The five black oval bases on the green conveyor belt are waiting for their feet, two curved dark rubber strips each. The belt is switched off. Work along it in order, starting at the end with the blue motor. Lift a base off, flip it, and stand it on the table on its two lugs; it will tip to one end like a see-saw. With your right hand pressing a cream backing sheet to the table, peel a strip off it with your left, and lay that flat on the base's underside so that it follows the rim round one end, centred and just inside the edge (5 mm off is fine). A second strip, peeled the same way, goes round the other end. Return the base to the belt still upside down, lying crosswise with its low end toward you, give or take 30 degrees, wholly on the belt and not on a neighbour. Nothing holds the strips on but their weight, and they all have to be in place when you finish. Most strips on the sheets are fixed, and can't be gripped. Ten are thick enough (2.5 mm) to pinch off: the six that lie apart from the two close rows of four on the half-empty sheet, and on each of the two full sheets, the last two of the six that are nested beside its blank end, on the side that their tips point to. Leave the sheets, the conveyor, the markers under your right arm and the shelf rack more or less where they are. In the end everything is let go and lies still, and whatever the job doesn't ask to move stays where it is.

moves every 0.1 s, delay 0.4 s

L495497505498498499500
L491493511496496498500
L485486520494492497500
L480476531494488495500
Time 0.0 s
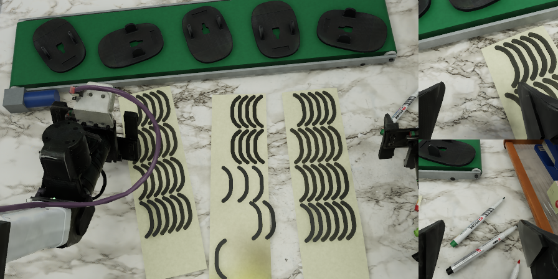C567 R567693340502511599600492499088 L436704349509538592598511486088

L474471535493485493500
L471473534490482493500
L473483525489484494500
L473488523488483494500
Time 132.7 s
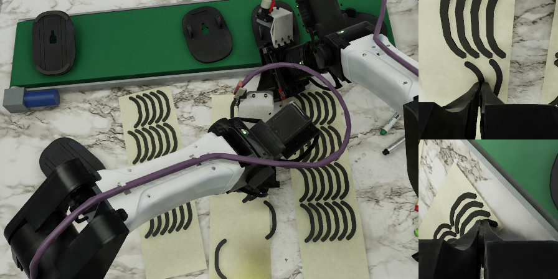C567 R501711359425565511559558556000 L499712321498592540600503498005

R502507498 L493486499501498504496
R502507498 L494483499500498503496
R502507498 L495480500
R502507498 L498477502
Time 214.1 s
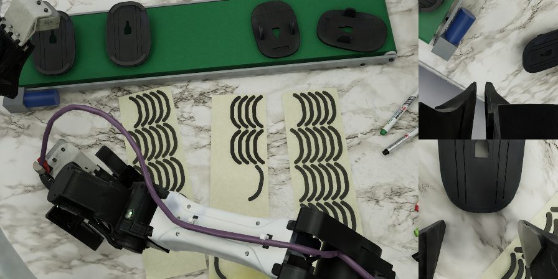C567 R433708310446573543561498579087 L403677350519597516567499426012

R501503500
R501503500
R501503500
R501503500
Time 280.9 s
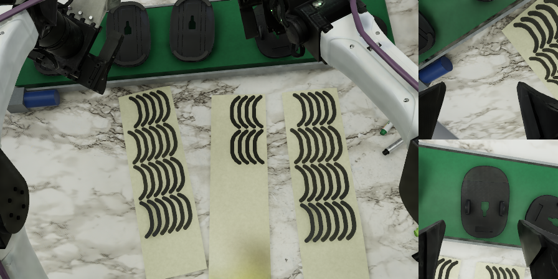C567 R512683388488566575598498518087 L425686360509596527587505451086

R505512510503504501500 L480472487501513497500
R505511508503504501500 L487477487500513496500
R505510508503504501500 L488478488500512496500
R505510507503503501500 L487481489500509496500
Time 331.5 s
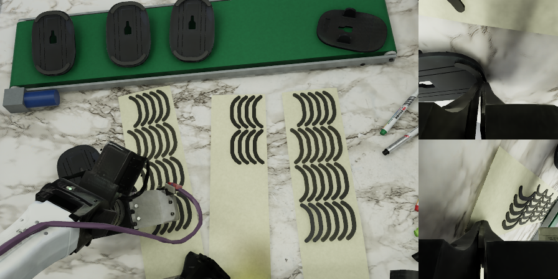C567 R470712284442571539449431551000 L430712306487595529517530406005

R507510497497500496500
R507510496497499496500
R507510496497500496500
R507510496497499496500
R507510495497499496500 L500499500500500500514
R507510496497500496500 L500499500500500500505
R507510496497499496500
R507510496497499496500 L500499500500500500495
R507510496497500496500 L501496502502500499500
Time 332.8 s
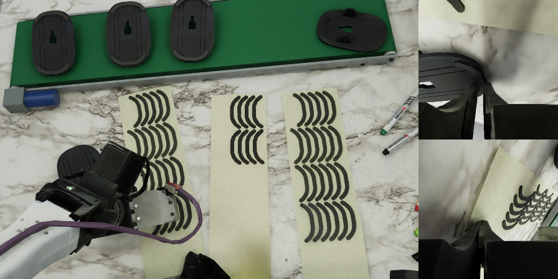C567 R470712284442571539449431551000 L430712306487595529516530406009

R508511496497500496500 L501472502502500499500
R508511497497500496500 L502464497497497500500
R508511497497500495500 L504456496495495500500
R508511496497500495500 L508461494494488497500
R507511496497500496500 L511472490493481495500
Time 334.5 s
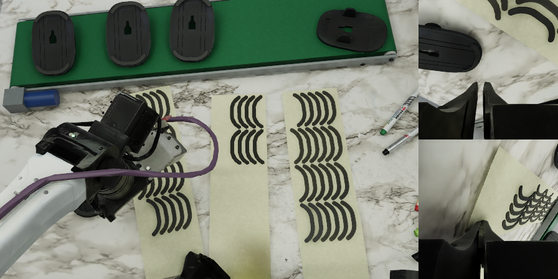C567 R470712284442571539449431551000 L441697306491598517568519429009

R506510496497500496500 L524495494495469494500
R506510496497500496500 L524494494495469494500
R506510496497500496500 L524496494495469495500
R507510497497500496500 L524497494494470495500
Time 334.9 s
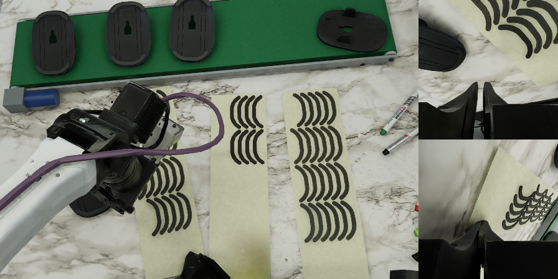C567 R470712284442571539449431551000 L446697306493599512585512449009

R507510497497500496500 L523502494494470495500
R507510497497500496500 L523506495494471496500
R506510496497500496500 L519512495496477497500
R506510496497500496500 L515516497497484498500
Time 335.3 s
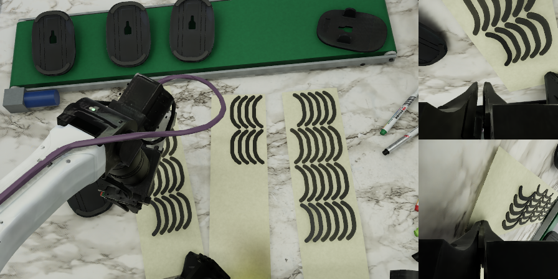C567 R470712284442571539449431551000 L451698306496600506597506475009

R506510496497500496500 L512518498499489498500
R506510497497500496500 L509518497499493499500
R507510497497500496500 L508514497500495499500
R507510497497500496500 L507511499500497499500
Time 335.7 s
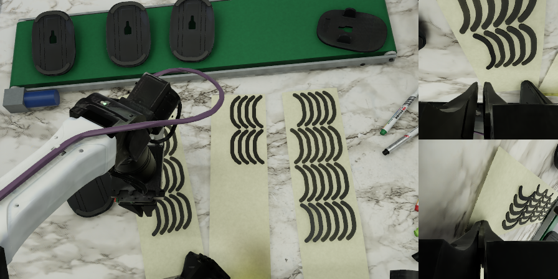C567 R470712284442571539449431551000 L456701305497600500600503498009

R506510496497500496500 L506509498
R506510496497500496500 L506510498
R506510496497500496500 L504510496
R506510497497500496500 L504510496
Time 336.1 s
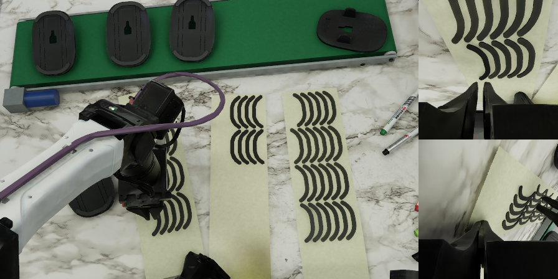C567 R470712284442571539449431551000 L457706305498600499600502505009

R507510497497500496500 L504508496
R506510497497500496500 L504505497
R506510496497500496500 L504503497
R506510496497499496500 L504501496
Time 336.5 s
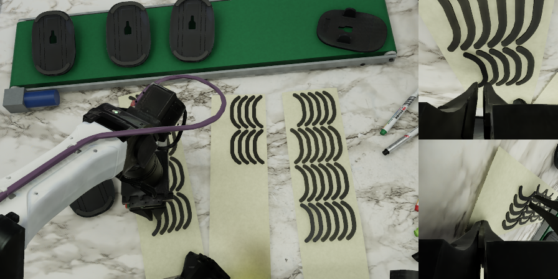C567 R470712284442571539449431551000 L457709305498600500600502506009

R506510496497500496500 L504501495
R506510496497500496500 L503501495
R506510496497499496500 L503501495
R507510497497500496500 L503501495
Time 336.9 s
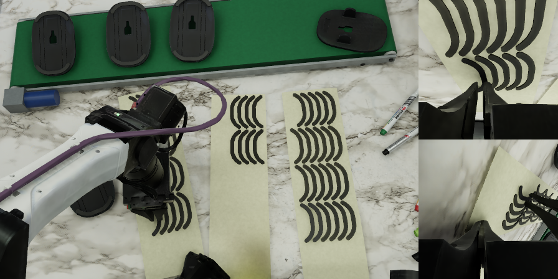C567 R470712284442571539449431551000 L458710306499600500600501506009

R507510497497500496500 L502500496
R506510496497499496500 L500500497
R506510496497499496500 L499500498
R506510496497500496500 L499500499
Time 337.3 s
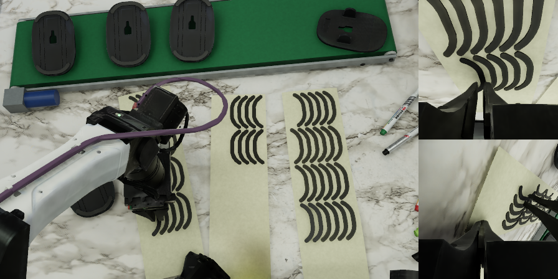C567 R470712284442571539449431551000 L458711305499600500600501506009

R506510495497499496500 L499499499
R506510496497499496500
R507510496497500496500
R506510496497500496500 L498501500500499500508
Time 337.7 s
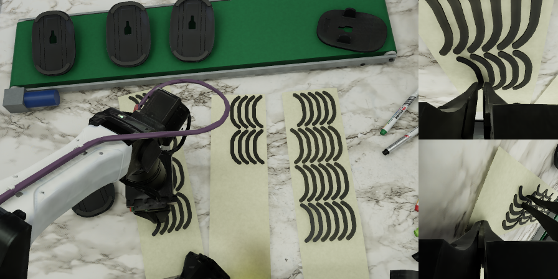C567 R470712284442571539449431551000 L459711305499600499600501507009

R506510496497499496500 L497503500500498500508
R507510497497500496500 L497505500500498500506
R507510497497500496500 L497506499
R506510496497499496500 L499505502
R506510496497499496500 L500505504
R506510496497500496500 L501504505
R506510495497499496500 L501504505
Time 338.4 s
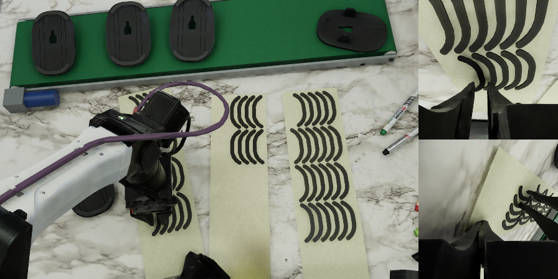C567 R470712284442571539449431551000 L458712304498600498600502507016

R506510495497499496500 L500504505
R506510496497500496500 L500504505
R507510496497500496500 L500505505
R507510496497500496500 L501505505
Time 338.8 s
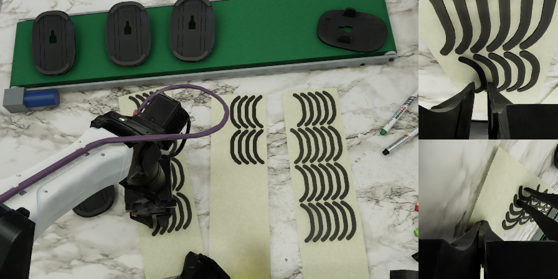C567 R470712284442571539449431551000 L458713303498600497600502507016

R507510497497500496500 L501505505
R507510497497500496500 L500506505
R507510497497500496500 L500506505
R506510496497500496500 L500506505
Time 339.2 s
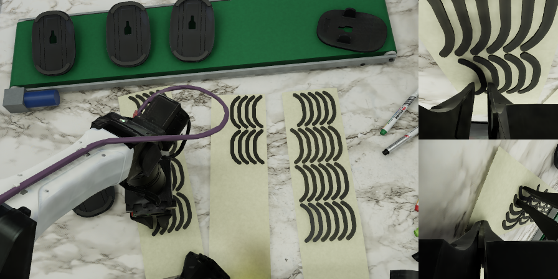C567 R470712284442571539449431551000 L458713303498600497600502507016

R506510496497500496500 L501506505
R506510496497500496500 L501506505
R507510497497500496500 L500506505
R507510497497500496500 L500506505
R507510497497500496500 L500506505
R506510496497500496500 L500506505
R506510496497500496500 L501506505
R506510496497500496500 L501506505
R507510497497500496500 L500506505
R507510497497500496500 L500506505
R507510496497500496500 L500506505
R506510496497499496500 L501506505
R506510496497500496500 L501501506
R507510496497500496500 L501497507
R506510496497499496500 L501492507
R507510497497500496500 L501488507
R507510497497500496500 L501489507
R506510496497499496500 L501490507
R506510496497499496500 L501491507
R506510496497499496500 L501491507
R506510495497499496500 L501491507
R506510495497499496500 L501491507
R506510495497499496500 L501492507
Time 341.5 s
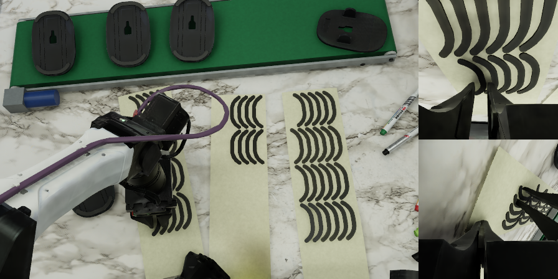C567 R470712284442571539449431551000 L458713303498600497600502507016

R507510496497500496500 L500494505
R507510496497500496500 L500496502
R507510496497500496500 L500497500
R507510496497500496500 L500498501
R507510497497500496500 L501498501
R507510497497500496500 L501499501
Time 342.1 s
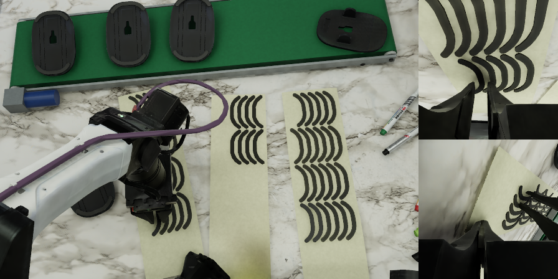C567 R470712284442571539449431551000 L458712305499600498600502508016

R507510497497500496500 L500499501
R506510496497500496500
R506510496497500496500
R506510496497500496500
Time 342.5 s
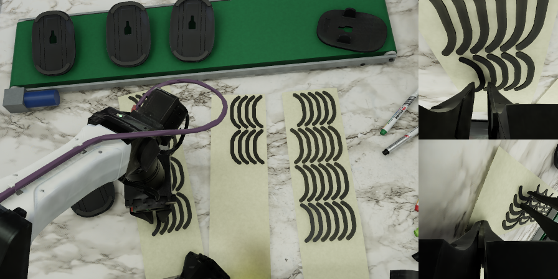C567 R470712284442571539449431551000 L458711305499600499600501508016

R507510497497500496500
R507510497497500496500 L500502500
R507510497497500496500 L500504500500499500500
R506510496497500496500 L500506500
R506510496497500496500 L500507499
R506510496497500496500 L500508499
R507510497497500496500 L500509499
R507510497497500496500 L500509499
R507510497497500496500 L499510498
R506510496497500496500 L499510497
R506510496497499496500 L499511497
R506510496497500496500 L498512496
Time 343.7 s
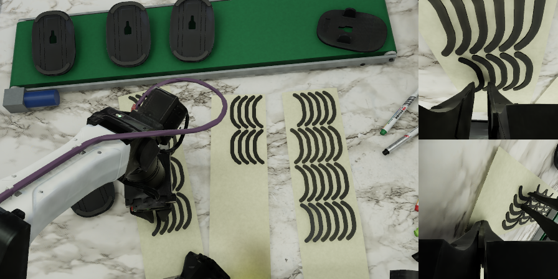C567 R470712284442571539449431551000 L458711305499600500600501508016

R507510496497500496500 L498513496
R506510496497499496500 L498514495
R507510496497500496500 L498515495
R507510497497500496500 L498514495
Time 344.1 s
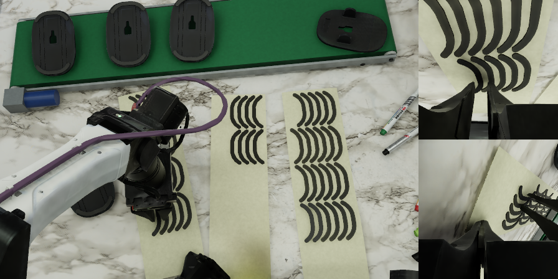C567 R470712284442571539449431551000 L459711306500600500600500508016

R507510496497499496500 L497514495497499501500
R507510497497500496500 L497513494497499501500
R506510496497500496500 L497513494497499502500
R506510495497499496500 L497513494497499502500
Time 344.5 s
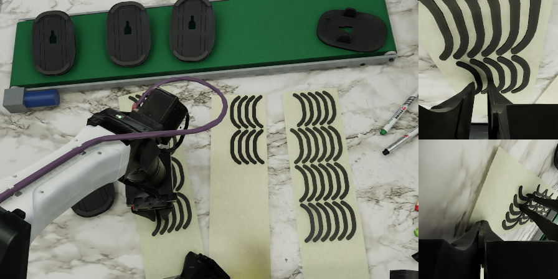C567 R470712284442571539449431551000 L459711306500600501600500508016

R506510496497499496500 L497512494497499502500
R507510496497500496500 L497511494497499501500
R507510496497500496500 L498508496
R506510496497500496500 L499506497
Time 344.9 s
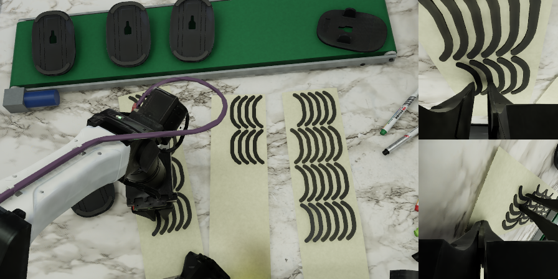C567 R470712284442571539449431551000 L459712306500600501600500508016

R507510497497500496500 L499506497
R507510497497500496500 L499506497
R507510496497500496500 L499506497
R506510496497500496500 L499506498
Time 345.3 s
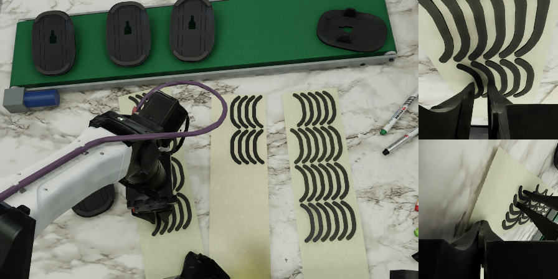C567 R470712284442571539449431551000 L458713305500600500600500509016

R507510496497500496500 L499506497
R507510497497500496500 L499506498
R507510497497500496500 L499506497
R507510496497500496500 L499506497
R506510496497500496500 L499505498
R506510496497500496500 L499505497499500501483
R507510497497500496500 L499505497499500501483
R507510497497500496500 L498505497499500501489
R506510496497500496500 L499505497499500501495
R506510496497499496500 L500505497502500505495
R507510496497500496500 L500504496505500508495
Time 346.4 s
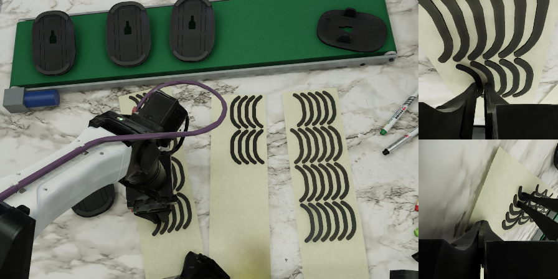C567 R470712284442571539449431551000 L459713305500600500600500509008

R507510496497500496500 L500503496508500512495
R507510496497499496500 L499503497511501514495
R507510496497500496500 L499502497511501515495
R507510496497500496500 L499502497511501514495
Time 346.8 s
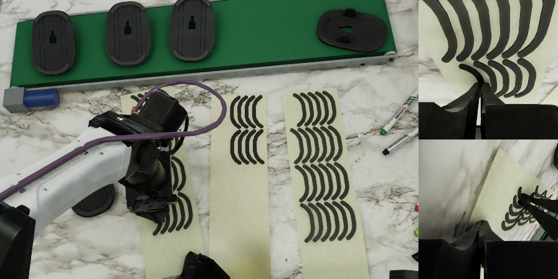C567 R470712284442571539449431551000 L458713305499600501600501509005

R507510496497499496500 L499502497511501514495
R507510497497500496500 L499502498511501514495
R507510497497500496500 L499502498511501514495
R507510496497499496500 L499502498511501514495
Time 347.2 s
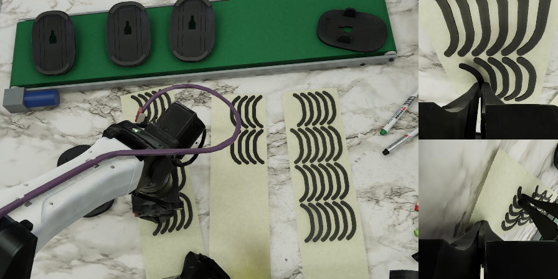C567 R470712284442571539449431551000 L458713305487599511599512508005

R507510496497499496500 L499502498511502514495
R507510496497500496500 L499501498511502514495
R507510495497499496500 L497500500508501510495
R507510495497499496500 L494499502504499506495
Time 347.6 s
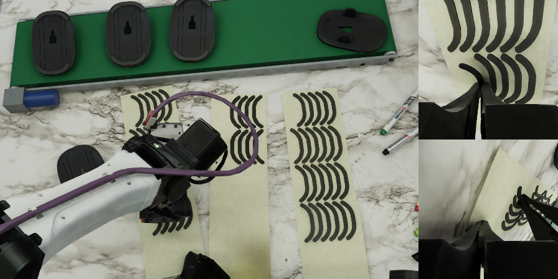C567 R470712284442571539449431551000 L459712305475594523597524508005

R507510496497500496500 L493496504502498503495
R507510496497500496500 L493493505
R507510496497500496500 L492488506
R507510496497500496500 L492483506
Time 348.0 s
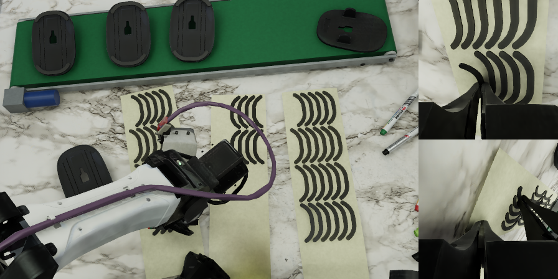C567 R470712284442571539449431551000 L459712305466588533594534506005

R507510496497500496500 L492480507
R507510496497500496500 L493477507502499502495
R507510497497500496500 L495478506502500502495
R507510497497500496500 L499479507503501501495
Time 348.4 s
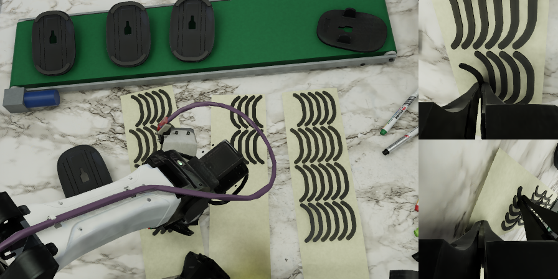C567 R470712284442571539449431551000 L459712305466588533594533507005

R507510497497500496500 L499481507503501501495
R507510496497500496500 L500481507504501501495
R507510496497500496500 L500482507504501501495
R507510496497500496500 L500482507504501500495
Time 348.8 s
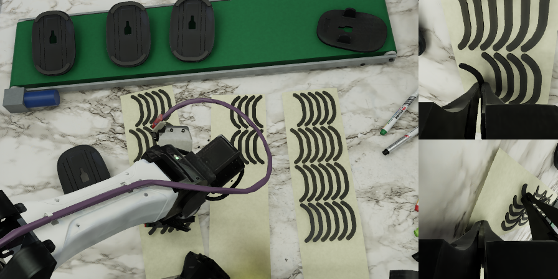C567 R470712284442571539449431551000 L457711305464588531593535508005

R507510497497500496500 L500484507504501500495
R507510497497500496500 L498488505503501501495
R507510496497500496500 L498494502
R507510496497499496500 L497500500
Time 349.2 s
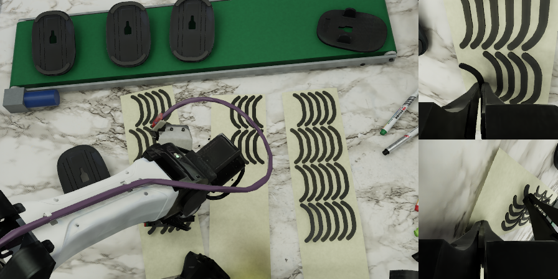C567 R470712284442571539449431551000 L457710306464588531593535508005

R507510496497500496500 L498502499
R507510497497500496500 L500502500
R507510496497499496500 L500502500
R507510496497500496500 L500502500
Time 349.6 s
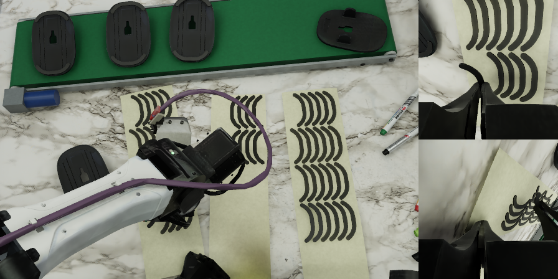C567 R470712284442571539449431551000 L457706307464587534593535509005

R507510496497500496500 L501502500
R507510495497499496500 L500502499
R507510496497500496500 L501502499
R507510496497500496500 L501502500
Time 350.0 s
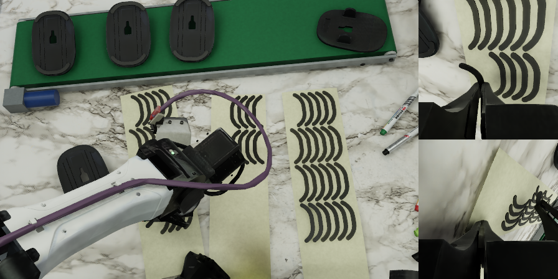C567 R470712284442571539449431551000 L457706307464587534593535509005

R507510496497500496500 L500502500
R506506497497500497500 L500496500501498498495
R505502497498500498500 L501491500502495497495
R504497497498500500500 L500482500503491495495
R502492497498500501500 L500473500505487492495
R502486498498500502500 L498469502507483489495
R501481498498500504500 L495469502508480487495
R502472497498500502500 L491475502507477486495
R502463497 L489481502506476486495
R506451502498502501500 L489486502506476485495
R506437508497504502500 L490488503506477485495
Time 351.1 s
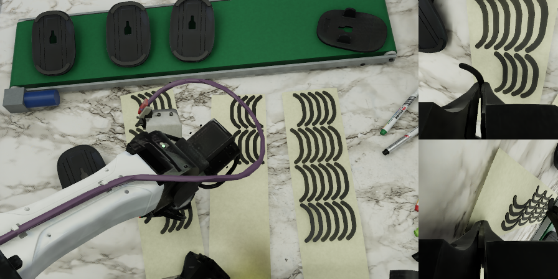C567 R470712284442571539449431551000 L456700309465587535593530519005

R498435511499505506500 L494491501505483487495
R501433519497510511500 L493495501504483488495
R510439526495515513500 L492498500504483488495
R514448525495515513500 L493500500503485489495
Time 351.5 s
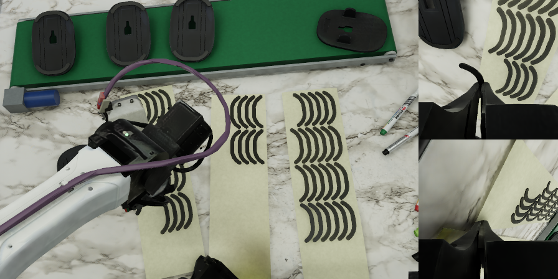C567 R476712282448578535443438554000 L451694311466588533589519541005

R517449528494518515500 L492500501504483488495
R518452528493519517500 L493499503505482487495
R515459523494517515500 L495500503505485488495
R520463526494518515500 L494500504506484487495
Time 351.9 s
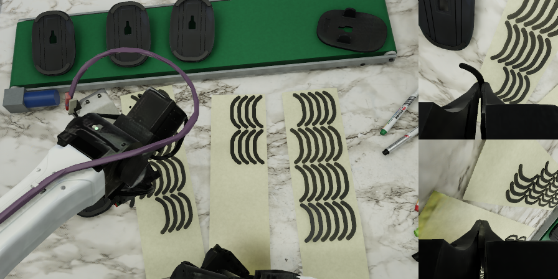C567 R481703285452581534446443562000 L447692313468589532582510556005

R523467525494519515500 L494499506506483486495
R518469522495516514500 L496500506506485487495
R521467526495518516500 L495499507506483487495
R521465527495519517500 L496500507506483486495
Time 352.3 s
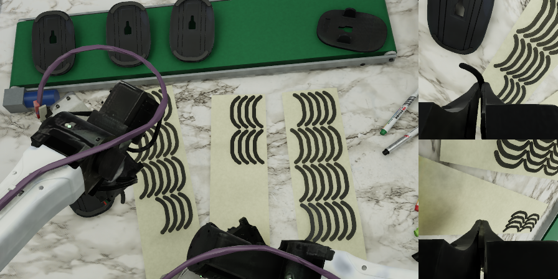C567 R489697292453581535461446574000 L443691314469590530573502568005

R516467522497516515500 L497500506505485488495
R520466526497518515500 L495499507506484487495
R520467526497518516500 L496499508507483487495
R516469523498515515500 L497499507506485488495
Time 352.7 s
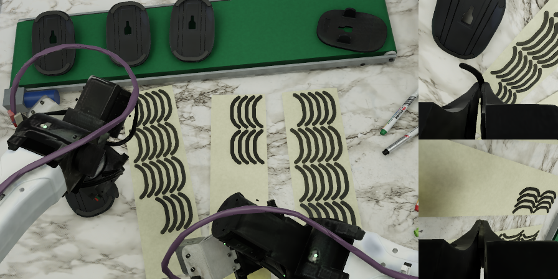C567 R498696297456582535477452585000 L439691316471591529561494579005

R522468527498517515500 L495499508506484487495
R522467527497517515500 L495499509506483487495
R517469523499514514500 L497499508506485488495
R521468527499517515500 L496498509507484488495
